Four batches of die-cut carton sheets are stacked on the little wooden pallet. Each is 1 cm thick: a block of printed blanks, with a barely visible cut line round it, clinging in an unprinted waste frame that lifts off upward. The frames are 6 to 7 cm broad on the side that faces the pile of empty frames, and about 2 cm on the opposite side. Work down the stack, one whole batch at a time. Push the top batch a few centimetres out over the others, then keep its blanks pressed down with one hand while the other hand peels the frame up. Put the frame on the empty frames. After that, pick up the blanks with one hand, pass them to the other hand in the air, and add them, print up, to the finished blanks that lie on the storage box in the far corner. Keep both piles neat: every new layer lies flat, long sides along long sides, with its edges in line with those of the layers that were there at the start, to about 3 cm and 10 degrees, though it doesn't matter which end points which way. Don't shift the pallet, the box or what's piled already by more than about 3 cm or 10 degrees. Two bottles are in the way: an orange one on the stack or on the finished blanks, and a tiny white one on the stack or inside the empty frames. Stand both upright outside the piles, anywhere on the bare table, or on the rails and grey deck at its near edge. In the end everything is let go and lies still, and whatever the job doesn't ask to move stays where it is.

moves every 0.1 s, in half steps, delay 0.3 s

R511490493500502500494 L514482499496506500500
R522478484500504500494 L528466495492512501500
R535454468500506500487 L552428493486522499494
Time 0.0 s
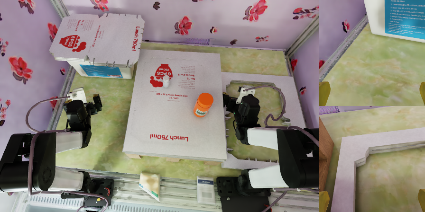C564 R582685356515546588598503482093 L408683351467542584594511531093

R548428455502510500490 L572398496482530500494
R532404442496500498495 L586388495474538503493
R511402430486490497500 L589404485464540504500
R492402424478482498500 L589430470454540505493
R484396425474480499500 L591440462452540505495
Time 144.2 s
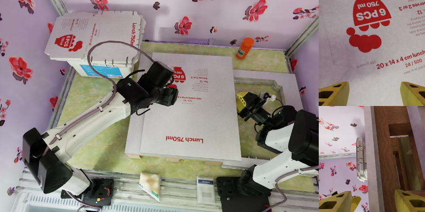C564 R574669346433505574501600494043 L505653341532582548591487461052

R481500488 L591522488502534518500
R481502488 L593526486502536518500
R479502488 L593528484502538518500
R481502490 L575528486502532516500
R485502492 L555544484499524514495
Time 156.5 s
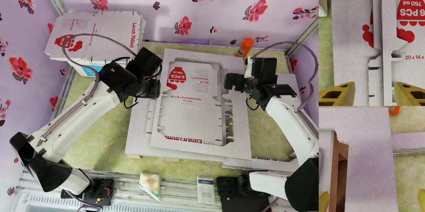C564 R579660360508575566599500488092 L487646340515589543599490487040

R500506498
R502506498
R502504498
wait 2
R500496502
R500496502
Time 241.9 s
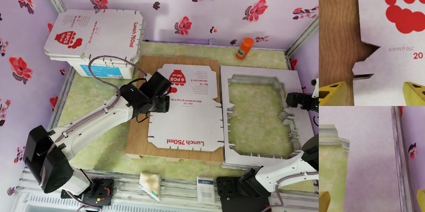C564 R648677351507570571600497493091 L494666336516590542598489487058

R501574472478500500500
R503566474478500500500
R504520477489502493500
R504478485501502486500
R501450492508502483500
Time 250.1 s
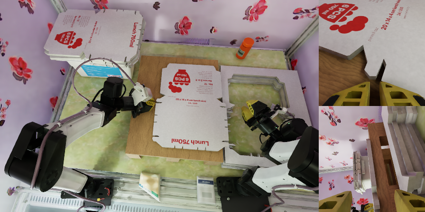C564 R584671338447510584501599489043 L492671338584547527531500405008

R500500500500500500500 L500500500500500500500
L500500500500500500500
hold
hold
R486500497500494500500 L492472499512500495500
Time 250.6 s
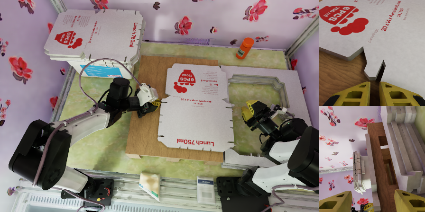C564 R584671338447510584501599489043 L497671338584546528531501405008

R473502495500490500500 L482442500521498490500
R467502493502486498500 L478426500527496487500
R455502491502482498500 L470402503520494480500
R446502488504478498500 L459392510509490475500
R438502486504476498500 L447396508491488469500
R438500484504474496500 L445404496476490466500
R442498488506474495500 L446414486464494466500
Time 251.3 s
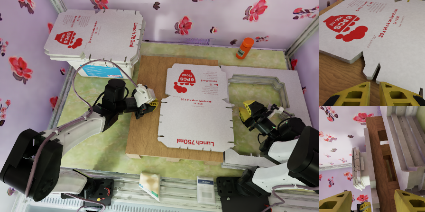C564 R580672338443510582501599488043 L494664336585542533534505406008

R446498488508474495500 L447420477456496464500
R451494489508480495500 L447418475454498465500
R457496492506488495500 L447410477454500463500
R465496496506494497500 L448402479456500462500
R476494501506498495500 L448396479458502462500
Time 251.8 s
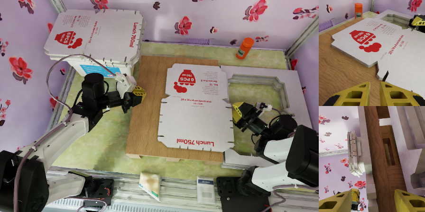C564 R569673336432511572503599488043 L482650338587532538545485412008

R488494503506502497460 L449396475458502462500
R494494505504504498460 L449398473458504462500
R498494504504504498480 L457404472456506462500
R498504502496504502491 L465410474456506462500
R498504502496504502491 L481426474456506464509
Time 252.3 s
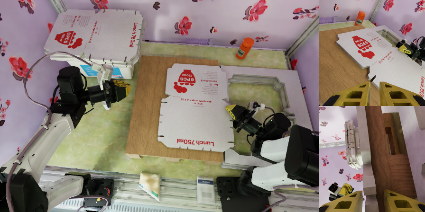C564 R563672335428510568505599491014 L470638339589525538545453424008

R498504502496504502492 L492438477456506466509
R498496502 L500444480456506468514
R498486504 L501446486460506468509
R498460504500502504492 L501448490463506470513
R500436504501502508492 L503452492465506472509
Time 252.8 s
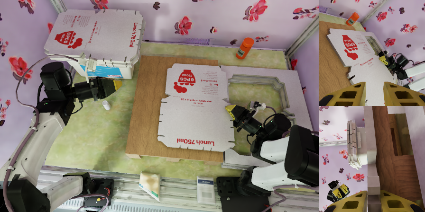C564 R563671334428509569506600493009 L465630337592518534535424445019

R501416506503502510492 L505464491465506474513
R503400508503500512492 L507470491467508475509
R507392511507500511492 L507478491472508479505
R508376515511498511492 L507480493474508481509
R506362515517496510492 L509484493474510483509
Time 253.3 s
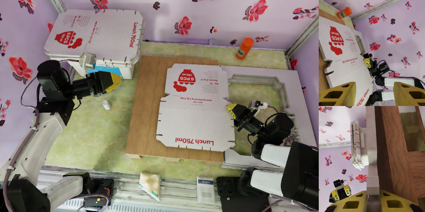C564 R562666334429509570504600491008 L466625338594511532521407469040

R501352512521496508492 L512488495474510483505
R490346519523490506492 L512488495470510483509
R479346526523486504492 L511488493468510481509
R475364527522484502492 L509488493474510485505
R465376534522480500492 L507490491485510490500
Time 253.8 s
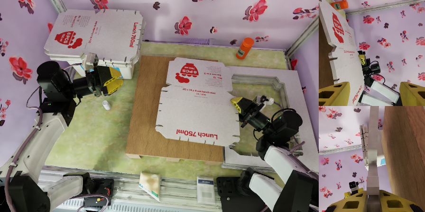C564 R563654335430506571496599487008 L467623338595506530510401489053

R458384543522476498492 L505492491495508494500
R462394544522478496492 L503492492502508496500
R459392549524478495492 L503496492504508498500
R457390551526478495492 L503496492504508500500
R461394546528480495492 L501498494504506500500
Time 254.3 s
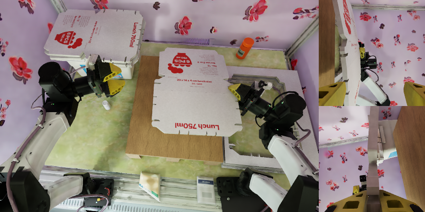C564 R556642342422504563495599486008 L468622339596503528502400504059

R462394542530480495492 L501498494
R469398533532482495492
R471398531532482497492
R476402523532484497492
R478404516530484497492
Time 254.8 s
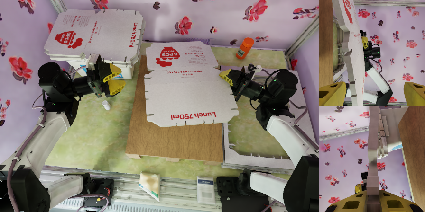C564 R547637351415506553497599483008 L468621338597502525501400502059

R481406512532484499492
R481406510532484499492
R483408508532486499492
R485406506532484499492
R488406501532486501492
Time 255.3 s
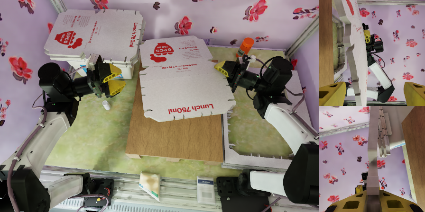C564 R543634357413508548499599483008 L468621337597502524501400502060

R488406501532486501492
R486406499532484501492
R486406497532484501492
R489408493534486500492
R491410489534486500492
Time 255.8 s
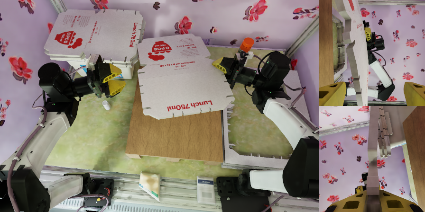C564 R541633359412508547500598482008 L468621337597502524501400502060

R493412489532486501492
R493410489532488501492
R493410489532488503492
R493414489532488503492
R495430486528488501492
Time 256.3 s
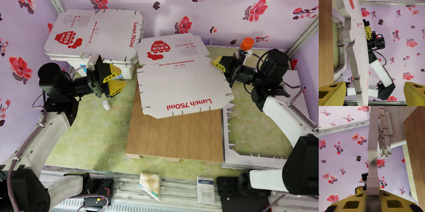C564 R540633360411509546501598482008 L468621337597502524501400502060

R497446488522492502492
R499464492516496500492
R502480498508502501492
R504490502504506500492
R505494506502508500492
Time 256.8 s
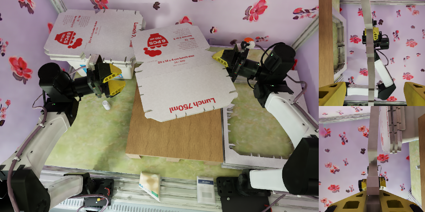C564 R539623359408503540500600494008 L468621337597502524501400502060

R505496506500508500492
R505496506500506500492
R505498506
R505502506
R503504506
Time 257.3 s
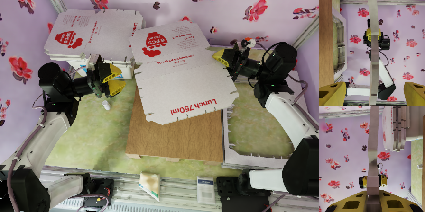C564 R539621358408501538500600497008 L468621337597502524501400502060

R502504504
hold
hold
hold
hold
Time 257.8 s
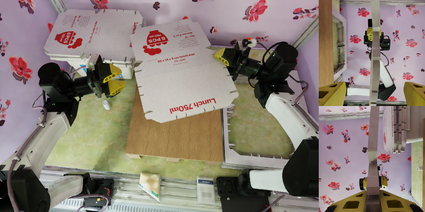C564 R539621359408501540500600497008 L468621337597502524501400502060

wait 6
L519498506
L539496512
L554494516
L557490526502498500500
L554480535504496500500
L554472537508494501500
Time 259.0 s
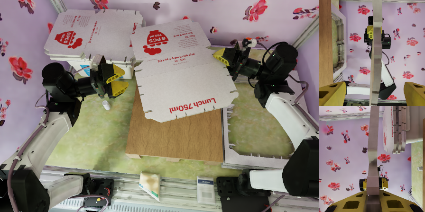C564 R539621359409501540500600497008 L472622336598502522501400503060

L546470533510494501500
L537472530510492499500
L521476526508492499460
L510478521508492499460
L502474518510494499460
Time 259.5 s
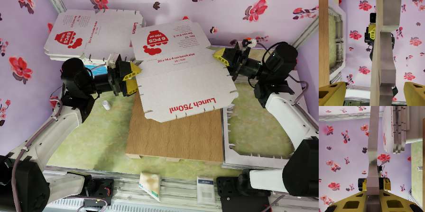C564 R539621359409501540500600497008 L483623339598503519502400506060

L502478516508496499480
L501484514506496499492
L501484514506496499492
L501484512506496499492
R498498500500500500540 L501486512506496499492
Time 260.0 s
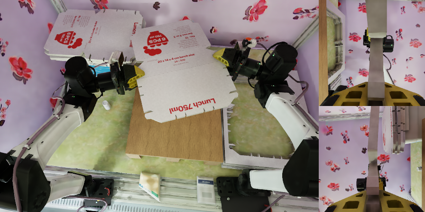C564 R539622359409502541501600497008 L485622340598503521502400505008

R498498500502500500540 L501488510506496499492
R500500500504500498540 L499486508508496499492
R498508500506498497513 L496474504514496499492
R498508500504498498506 L496472504514496497492
R498510500 L496470504516496496492
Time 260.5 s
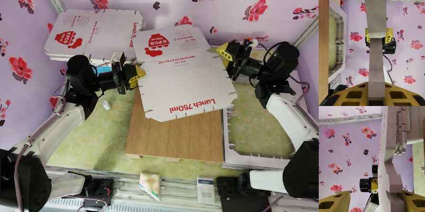C564 R540620359409501542499600494050 L486623341598505520503400508008

R498512500 L496472504514496497492
R498510500 L496472504514496497492
R525514507500506498500 L494464501514498495492
R552516517498514498500 L492458497513498493492
R573520522496520498500 L478442500515498486492
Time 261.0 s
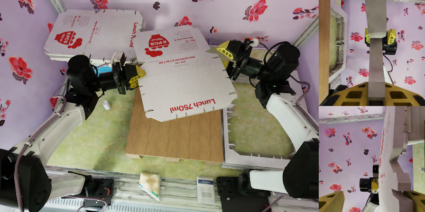C564 R540620359409501542499600497060 L486624342598505521503400509009

R592524529494528501500 L466428500516496482492
R565526523492522501500 L447426508518484484492
R534528513488512501500 L437428515521472490492
R513532509486506503500 L428436520521464494492
R509532507484506504500 L422436520522458496492
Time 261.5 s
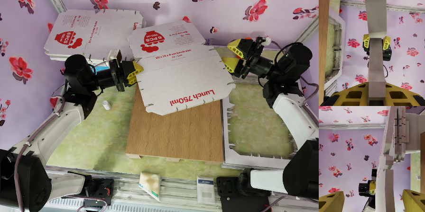C564 R550618361413500550501600502060 L483621346596502528499400510008

R507534507484504504500 L444442502520472496492
R507536507482504504500 L446448502518472498492
R507534507484504504500 L444452504518470498492
R505528508484504504500 L459454492518480500492
R505522508486504503500 L446446500522474502492
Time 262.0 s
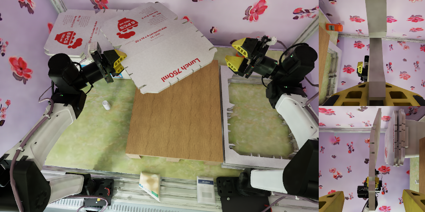C564 R552618362414499552501600504060 L469617356584500554495400507008

R505516506490502503500 L438440507524468501492
R505514506492502503500 L455436495526478501492
R503510506494502501500 L448426500528472503492
R503506506 L442416504533468505492
R503504506 L459410492535478504492
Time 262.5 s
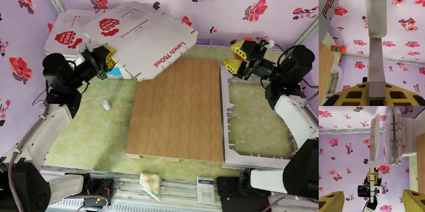C564 R552621362414501552500600499060 L458619363570504571495401511008

R503500506 L452400499537474504492
R503498506 L444388506539470504492
R503498506 L460384498541480504492
R503498506 L452374507543474506492
R502498504 L445368516545470507492
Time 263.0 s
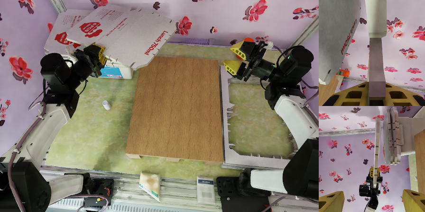C564 R552622362414502552499600496060 L447623369551510586495401515008

R502496504 L461368510547478505492
R500494502 L456374519545474505492
R500494502 L450384525543468506492
R500494502 L460414536541476506492
R500494500 L470440539541484506492
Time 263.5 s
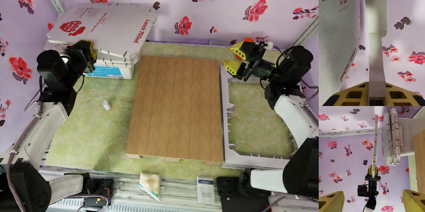C564 R552623362415502552500600495060 L436621374529512595496401513008

R500494500 L489436529543496506492
L504444518541504506492
L513440505541510504492
L514442499536512502492
L515456494530512503492
